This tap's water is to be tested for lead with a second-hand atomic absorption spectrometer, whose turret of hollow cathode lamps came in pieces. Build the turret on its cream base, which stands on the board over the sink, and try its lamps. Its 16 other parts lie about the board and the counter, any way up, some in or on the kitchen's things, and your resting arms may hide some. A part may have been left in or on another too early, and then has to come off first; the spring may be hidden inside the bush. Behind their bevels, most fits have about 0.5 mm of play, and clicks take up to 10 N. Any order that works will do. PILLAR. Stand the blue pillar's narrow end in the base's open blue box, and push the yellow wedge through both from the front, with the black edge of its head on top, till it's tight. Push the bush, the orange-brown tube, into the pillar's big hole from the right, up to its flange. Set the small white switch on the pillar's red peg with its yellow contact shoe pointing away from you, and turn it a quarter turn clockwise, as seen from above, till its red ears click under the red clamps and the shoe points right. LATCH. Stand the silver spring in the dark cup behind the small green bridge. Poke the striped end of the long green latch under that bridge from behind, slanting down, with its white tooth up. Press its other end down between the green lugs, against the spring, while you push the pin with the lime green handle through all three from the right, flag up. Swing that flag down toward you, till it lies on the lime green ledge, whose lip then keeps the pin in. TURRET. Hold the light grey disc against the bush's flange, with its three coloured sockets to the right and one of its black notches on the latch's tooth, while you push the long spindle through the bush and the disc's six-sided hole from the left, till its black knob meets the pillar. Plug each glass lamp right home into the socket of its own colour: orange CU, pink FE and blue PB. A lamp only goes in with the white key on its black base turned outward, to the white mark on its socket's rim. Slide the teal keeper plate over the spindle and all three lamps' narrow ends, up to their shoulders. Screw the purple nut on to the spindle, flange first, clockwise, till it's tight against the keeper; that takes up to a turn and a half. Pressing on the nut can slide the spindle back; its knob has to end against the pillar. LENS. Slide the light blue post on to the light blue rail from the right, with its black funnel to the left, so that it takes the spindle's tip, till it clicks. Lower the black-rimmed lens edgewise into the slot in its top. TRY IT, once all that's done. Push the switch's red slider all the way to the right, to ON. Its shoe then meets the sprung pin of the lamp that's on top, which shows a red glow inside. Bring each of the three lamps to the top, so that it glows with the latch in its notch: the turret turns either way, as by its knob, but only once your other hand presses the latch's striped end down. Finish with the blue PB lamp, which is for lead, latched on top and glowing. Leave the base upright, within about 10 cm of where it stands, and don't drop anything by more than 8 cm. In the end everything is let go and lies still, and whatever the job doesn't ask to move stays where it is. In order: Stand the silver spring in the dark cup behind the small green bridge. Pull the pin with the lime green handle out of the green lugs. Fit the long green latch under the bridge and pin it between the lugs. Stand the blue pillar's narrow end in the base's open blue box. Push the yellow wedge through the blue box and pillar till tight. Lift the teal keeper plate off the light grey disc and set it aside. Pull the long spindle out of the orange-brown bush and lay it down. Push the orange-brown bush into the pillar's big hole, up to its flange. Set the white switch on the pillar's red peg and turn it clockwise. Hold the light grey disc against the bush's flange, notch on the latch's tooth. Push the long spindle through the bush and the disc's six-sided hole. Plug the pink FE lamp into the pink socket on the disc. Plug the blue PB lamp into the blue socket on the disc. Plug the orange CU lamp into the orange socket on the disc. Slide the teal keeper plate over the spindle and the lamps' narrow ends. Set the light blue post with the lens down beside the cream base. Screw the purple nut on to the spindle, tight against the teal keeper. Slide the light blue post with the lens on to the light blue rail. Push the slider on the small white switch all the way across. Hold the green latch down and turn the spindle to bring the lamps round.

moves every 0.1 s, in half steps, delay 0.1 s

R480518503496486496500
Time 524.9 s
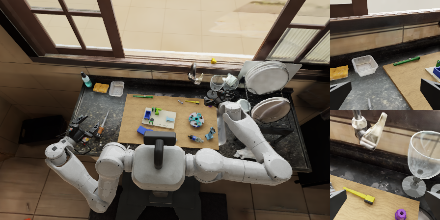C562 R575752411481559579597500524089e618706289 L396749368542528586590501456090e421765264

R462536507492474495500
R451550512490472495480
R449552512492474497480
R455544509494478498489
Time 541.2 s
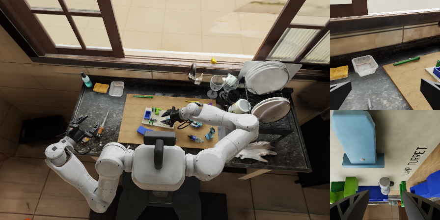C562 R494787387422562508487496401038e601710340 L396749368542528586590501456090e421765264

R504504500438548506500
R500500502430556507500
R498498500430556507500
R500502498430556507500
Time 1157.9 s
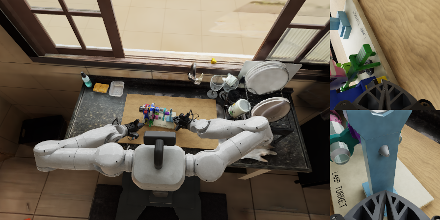C562 R514789388432553551561501580000e607697331 L466791378560563549451578460000e372708304

R498500500 L507510489496500502500
L506508494
R496500500500498502500 L504504496
R494500500 L502504496
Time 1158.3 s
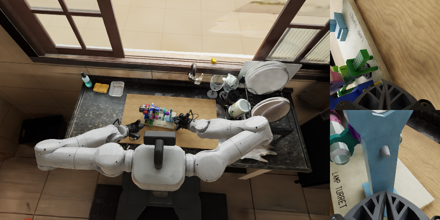C562 R513789388432553551560501580000e607697331 L467792377559564549450577459000e372709305

R492500501 L502504496
R494498500 L502504496
R494498500 L500502496
R494500500
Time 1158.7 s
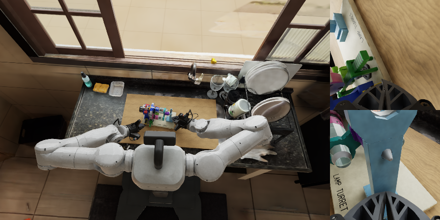C562 R512789389432552551560501580000e606697332 L467792377559565549450576459000e372709305

R492500499
R492498499
R492496499
R492496499
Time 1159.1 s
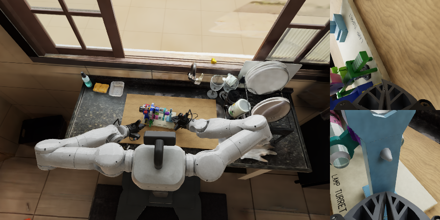C562 R512789389432553551561501579000e606698332 L467792376559565548450576459000e372709306

R494496496
R494496496
R494496496
R494496496
R494496496
R494496496
R494496496
R492496497
R494496496
R494496496
R492496497
R504496496 L503502508
R518498495 L505502514
R522498496 L505500516
R524496496500502498500 L501496514
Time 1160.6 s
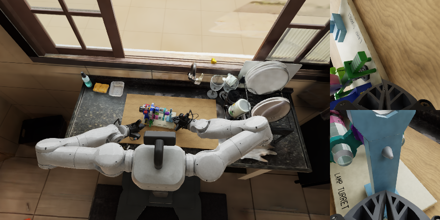C562 R513789388431552550560501580000e607697330 L468793377559565548450576458000e372709307

R522490494 L499496512
R519486491 L499496510
R520488493 L501496510
R516490495 L501496510
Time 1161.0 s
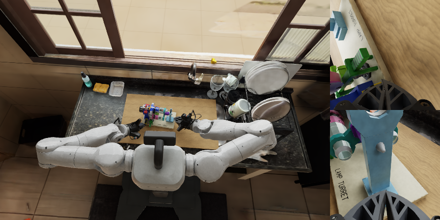C562 R517787387432553551560501580000e610697325 L468793378559565548450576458000e372709308

R514492495 L501496508504500502500
R512490493 L501496508
R510490493 L502496506
R510492495 L502496506
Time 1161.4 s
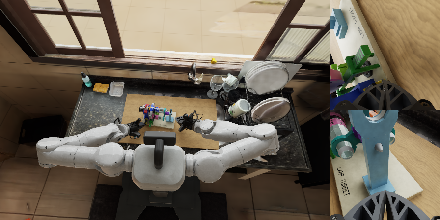C562 R519785386432553551560500580000e612696320 L468793379558565549450576458000e372709308

R510492495 L500496506
R508494495 L498498506
R506494496 L498498504
R506496496 L498498504
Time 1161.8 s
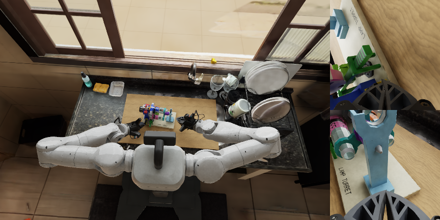C562 R521783385432552551560500580000e613696317 L468792379559565549450576459000e372709308

R506494496 L500498504
R506496496
R506496498
R506496498 L498500504
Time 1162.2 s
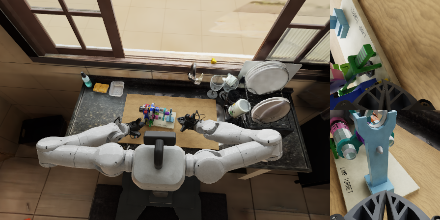C562 R522782384432552551560500580000e614697314 L468792380558565549450576459000e372709308

R504496498
L498498506502498500500
L499496508
L499496508
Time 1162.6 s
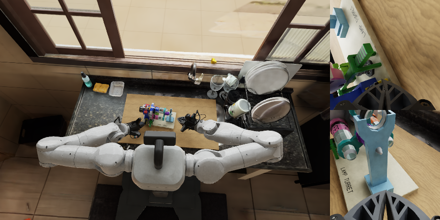C562 R522782384432552551560500580000e614697313 L468792380558565549450576459000e372709309

L499496510
L499496514504498500500
L497494514
L497494514
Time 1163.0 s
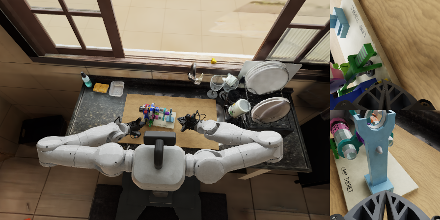C562 R522782384432553551560501580000e615697313 L468792380558565549450576458000e372709309

L497494514
L495494512
L495494512
L495494514
L495494514
L495494512
L495494512
L495494512
L495494512
L495494514
L495494514
L495494512
L496496500
L495498490502500500500
L497500484
L492496478496500500500
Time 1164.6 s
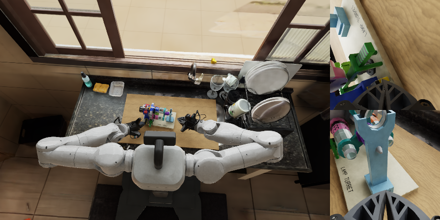C562 R522782384432553551560501580000e615697313 L468792380558564550450577460000e372709307

L488490475
L483484481496500498500
L481480489
L480478495
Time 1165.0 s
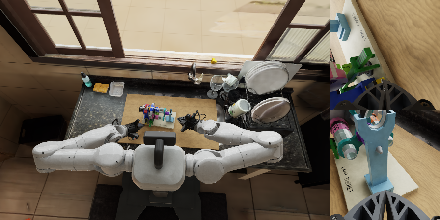C562 R522782384432553551560501580000e615697313 L465790376559565548450576458000e372707301

L482476497
L482476497
L484480499
L484482499
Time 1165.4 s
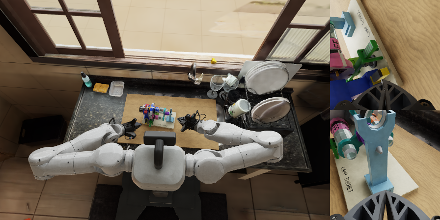C562 R522782384432553551560501580000e615697313 L462785375559565548450576458000e372706294

L484478497
L482476495
L480476497
L484482497
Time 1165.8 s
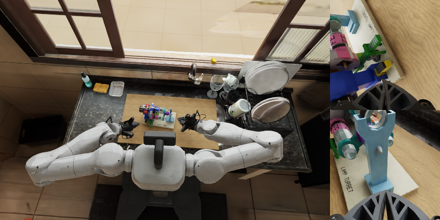C562 R522782384432553551560501580000e615697313 L458781375559565548450576458000e372705288

L492490499
L498496498
hold
hold
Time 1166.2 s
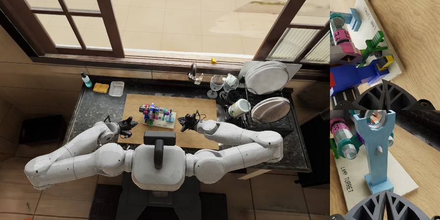C562 R522782384432553551560501580000e615697313 L457779375559565548450576458000e373704285

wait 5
L500498504504504500500e500500500
L499486514512510497500e500500498
L492474527522516492500e502500496
L484464527527524490500e502500494
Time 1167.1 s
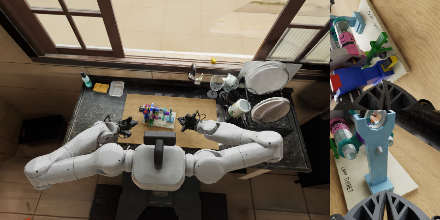C562 R522782384432553551560501580000e615697313 L457777376563561548450579465000e373704285

L477464518527528488500e501500492
L470466504523528488500e501500492
L467472490515528489500e501500492
L465478482507524489500e502500494
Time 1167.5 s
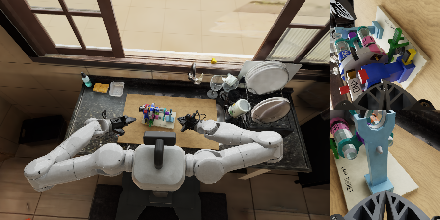C562 R522782384432553551560501580000e615697313 L454769377578546542454588490000e373704283

L467484484503516492500e502500496
L477492490502510496500e502500496
L490498497e500500498
L496500502
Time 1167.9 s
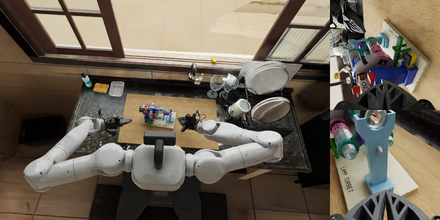C562 R522782384432553551560501580000e615697313 L449766374585541534457590497000e373704283

hold
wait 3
L498500504e500500504
L493502517504500500500e497500514
L485504537510500499500e494500532
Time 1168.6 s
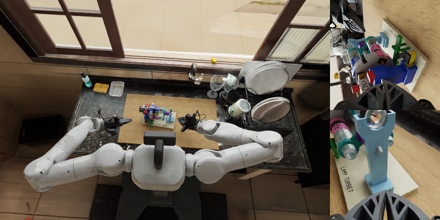C562 R522782384432553551560501580000e615697313 L449766375585541534458591498000e373704284

L480508552514502497500e492500553
L478510562516504497500e491504569
L483510569518508495500e494510579
L491510573522512492500e498518590
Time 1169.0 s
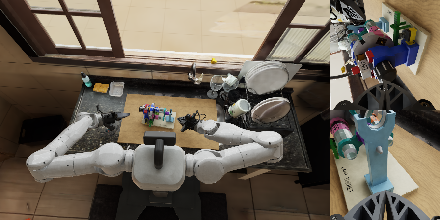C562 R522782384432553551560501580000e615697313 L444766386587534537460591509000e372705294

L501510570525514490500e505526594
L512514561525518488500e513536595
L522514551525522484500e521544595
L531516538525524482500e529552590
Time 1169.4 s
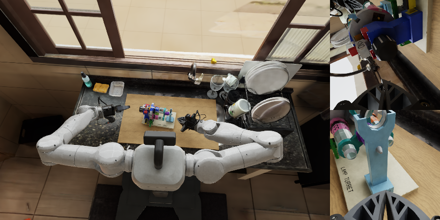C562 R522782384432553551560501580000e615697313 L445766400593519532470590531000e373711312

L536522522523524482500e534558582
L539526507519526481500e539562573
L538528493517526481500e545562563
L537530485515524481500e544560551
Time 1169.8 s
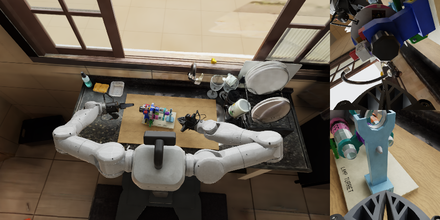C562 R522782384432553551560501580000e615697313 L451769403599502516490586550000e380722328

L530528478511520483500e541554539
L526526476507516487500e536544527
L519522481503512490500e527534518
L511514487502508494500e519522513
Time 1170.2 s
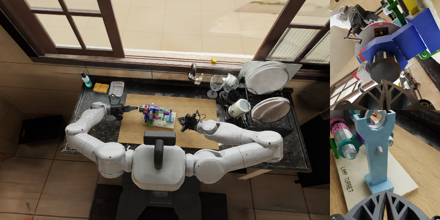C562 R522782384432553551560501580000e615697313 L457773399600490502507582557000e387731336

L504508494e511510507
hold
hold
hold
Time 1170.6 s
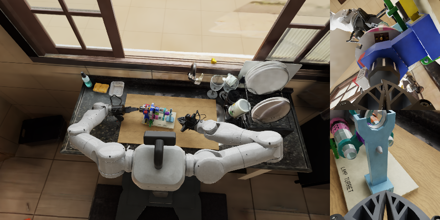C562 R522782384432553551560501580000e614697313 L458774398599489500509581557000e389733336

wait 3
R491496493493504492500 L500500500500500500540
R485494485487506487500 L500502500500500498540
R475484484489504485500 L498502500502502498540
R479488487491502487500 L500502500500502498526
R477486486491502489500 L508498501500500496513
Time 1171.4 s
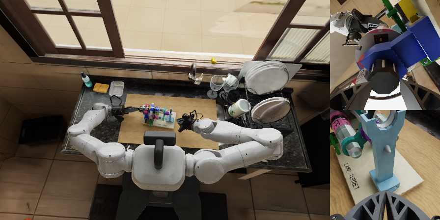C562 R520781381439563549564502577000e613693315 L457774398599489500509581558047e389734335

R477488486489504485500 L516500499500498496505
R473486484489502483500 L522496498502496496500
R477490488491502487500 L518496499
R477492488491502487500 L514496499500496498500
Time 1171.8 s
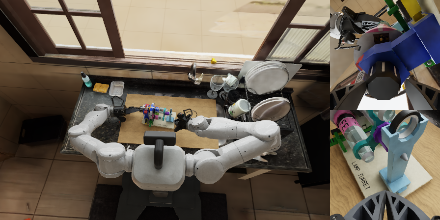C562 R516779378448573545567502575000e609687322 L461774398599487501510581558056e389736335

R477494486487504485500 L516496501500494496500
R473492486487502485500 L520496499500494496500
R477494490491502487500 L516496499
R477496494495504490500 L506496500
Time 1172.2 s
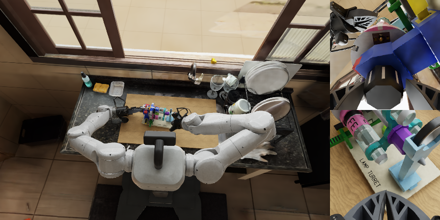C562 R512778375457581539569502572000e602681330 L465774398599484504510581558056e388736333

R473498494496506494500
R471496492496508494500
R471496492495508492500
R473496494498506494500
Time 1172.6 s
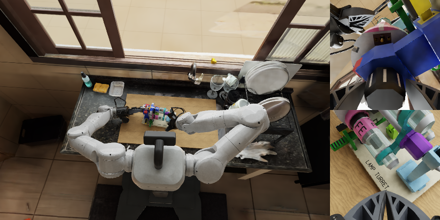C562 R507777373464585538573501568000e595678337 L465773397599484504510581558056e388736333

R474498496500506498500
R472502496502510500500
R470502496502510502500
R468502494502510502500
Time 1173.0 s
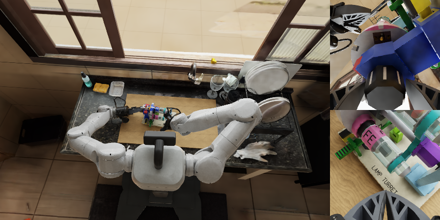C562 R502777372467586540578500563000e588677344 L465773398599484505510581558056e388736333

R470502494502510500500
R468502494502510500500
R476502498502508502500
R476504498500506502500
